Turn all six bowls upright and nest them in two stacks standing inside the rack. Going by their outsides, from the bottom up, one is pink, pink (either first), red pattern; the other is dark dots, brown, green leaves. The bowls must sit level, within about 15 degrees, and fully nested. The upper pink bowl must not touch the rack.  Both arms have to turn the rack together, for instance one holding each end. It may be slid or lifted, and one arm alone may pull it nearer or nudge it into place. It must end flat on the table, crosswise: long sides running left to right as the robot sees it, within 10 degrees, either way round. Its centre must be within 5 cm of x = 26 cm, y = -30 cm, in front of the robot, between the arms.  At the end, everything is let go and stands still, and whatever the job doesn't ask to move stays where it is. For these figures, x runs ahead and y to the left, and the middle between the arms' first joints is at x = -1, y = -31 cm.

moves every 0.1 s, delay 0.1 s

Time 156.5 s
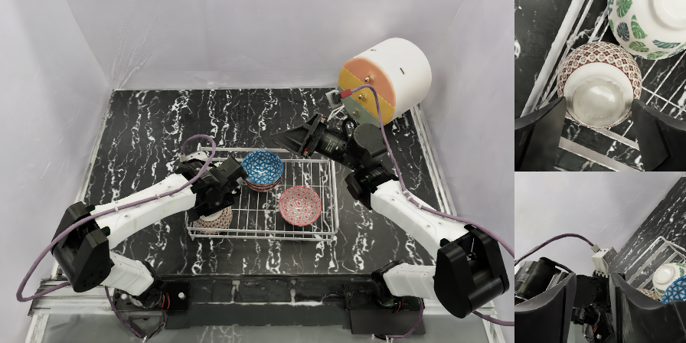C558 R508656375412487546522575562036 L464714354479585547591499542067

L499499499499500501475
L499494499499500501475
L499484499499500501475
L501474499
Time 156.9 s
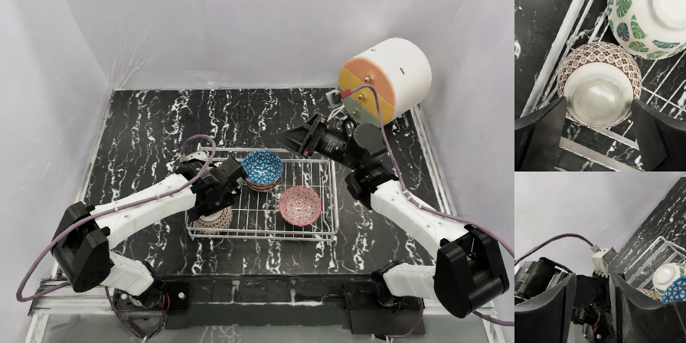C558 R508656375412487546522575562036 L464713354479585548591499542063

L500500500500500500500
L500500500500500500505
L500502501501500499505
hold
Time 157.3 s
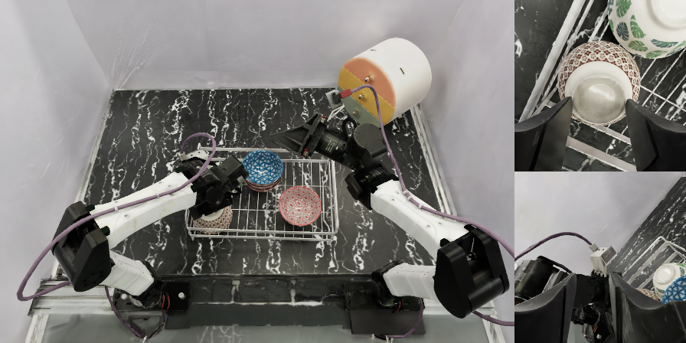C558 R508656375412487546522575562036 L464712354478585547590499543057

hold
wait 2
L499501499
L499502499
L499503499
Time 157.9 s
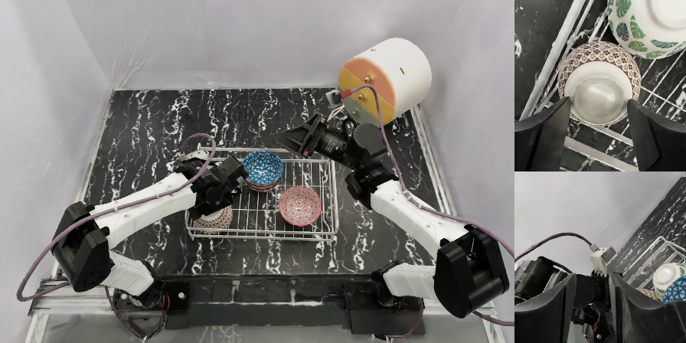C558 R508656375412487546522575562036 L464713354479585548590499543058

L499504499
L499504500
L499504500
L500504499
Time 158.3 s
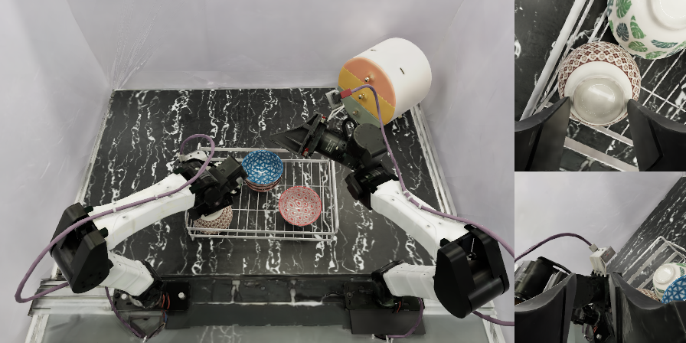C558 R508656375412487546522575562036 L464713354479585548590498543058

L500504499
L500504499
L499504500
L499504499
L500504499
L500503499499501501493
L500502499499501501493
L499502500499500501486
L499503499499500501488
L500502499498500501488
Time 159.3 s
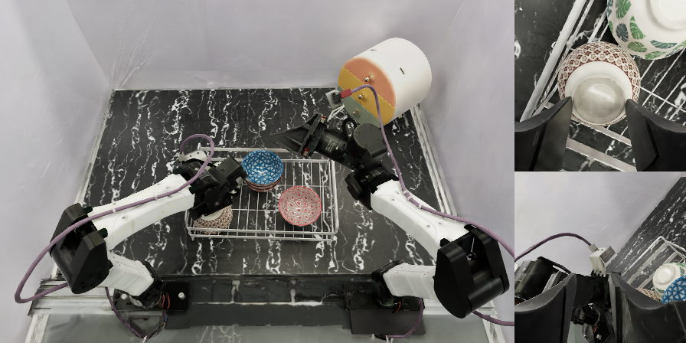C558 R508656375412487546522575562036 L464713354479585549590498543055

L500502499498501501488
L499498499498501502487
L499494499497501503490
L501485499498501502490
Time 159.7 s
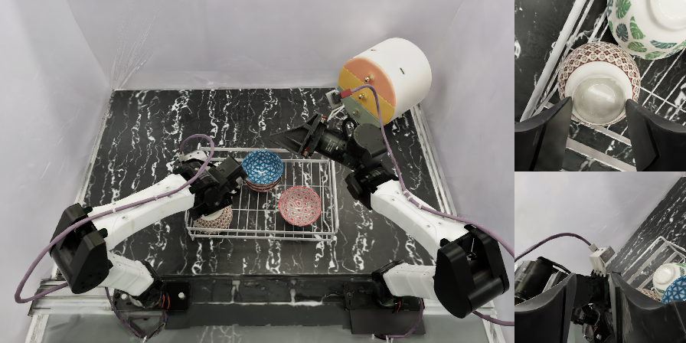C558 R508656375412487546522575562036 L464713354479585549590498543055

L502476499
L504463499
L506452500
L507443501
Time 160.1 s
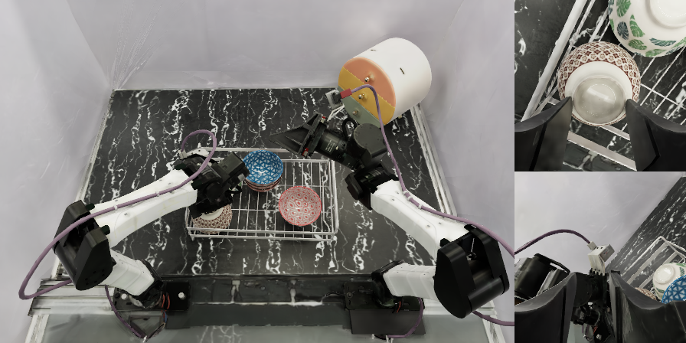C558 R508656375412487546522575562036 L465707354478586546590501543055

L506442499
L501444497501501497490
L496447496502501494490
L492452495503503486490
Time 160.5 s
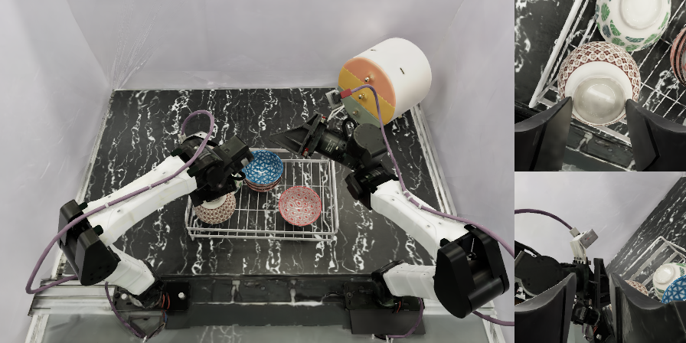C558 R508656375412487546522575562036 L468695355480586547591498542055

L490453494505505480490
L490451497508506474490
L494451499510508471490
L502457504510510470490
